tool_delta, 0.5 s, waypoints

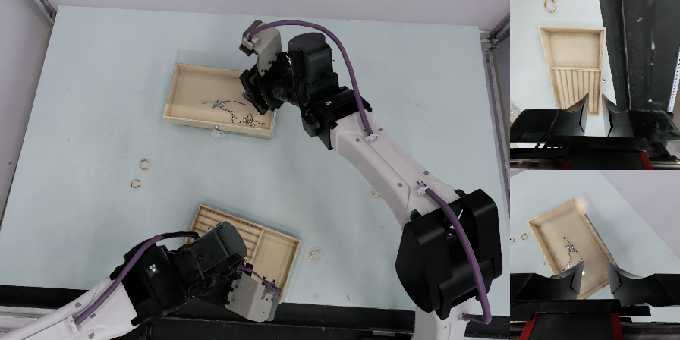R -4 629 365, -67 50 56, 63 -3 78, 50. L -63 673 -10, 42 90 -9, -29 3 -96, 27. Camera 753, 0 96 28, 100 0 0

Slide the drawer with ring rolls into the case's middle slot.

R471496503501491503499 L490513511493493504499
